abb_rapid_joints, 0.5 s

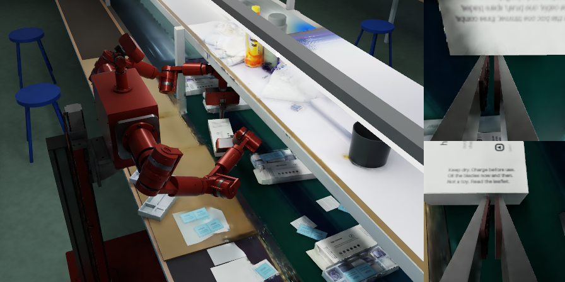R joints 150 -106 -117 -44 43 75 -45, 468 88 41, 16 62 -77, 97 -26 0, 4. L joints -144 -78 140 -65 -41 101 68, 536 365 51, 2 8 -100, -97 26 1, 4. Camera -258 -1452 1267, 31 76 -56, 93 -38 0
T_ROB_R: MoveAbsJ [149.9,-106.3,-116.8,-43.5,43.2,74.5,-44.7], vmax, fine, tool0;
T_ROB_R: g_MoveTo 3.8;
T_ROB_L: MoveAbsJ [-144.3,-78.5,140.5,-65.2,-40.9,100.7,68.1], vmax, fine, tool0;
T_ROB_L: g_MoveTo 4.1;

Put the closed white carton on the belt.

T_ROB_R: MoveAbsJ [154.1,-109.4,-116.0,-30.6,43.4,66.7,-47.4], vmax, fine, tool0;
T_ROB_L: MoveAbsJ [-150.1,-84.9,140.3,-42.1,-39.9,90.0,80.7], vmax, fine, tool0;
T_ROB_L: g_MoveTo 3.4;
